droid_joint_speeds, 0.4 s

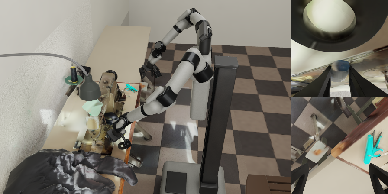R joints -86 71 -111 -104 -30 -3 -37, 343 -324 99, 24 -11 -97, 70 71 9, 89. L joints -54 52 -80 -78 -116 -17 10, 464 260 13, 42 -27 -86, 55 83 1, 25. Camera 79 1577 1237, 12 -82 -56, -99 -14 0

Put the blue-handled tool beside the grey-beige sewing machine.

[0.00, 0.00, 0.00, 0.00, 0.00, 0.00, 0.00, 0.01, -0.06, 0.08, -0.04, -0.09, 0.03, -0.02, -0.01, 1.00]
